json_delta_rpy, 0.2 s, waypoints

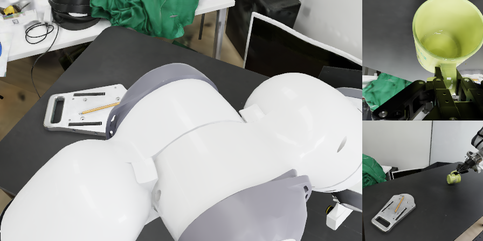R 553 -243 111, 29 72 -63, -92 39 1, 17. Camera 71 -215 876, 52 25 -82, 44 -90 0

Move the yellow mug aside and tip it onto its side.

{"arm": {"position": {"x": 16.0, "y": 3.9, "z": -7.9}, "rotation": {"roll": 2.1, "pitch": -1.6, "yaw": 0.5}, "grip": 0.00}}
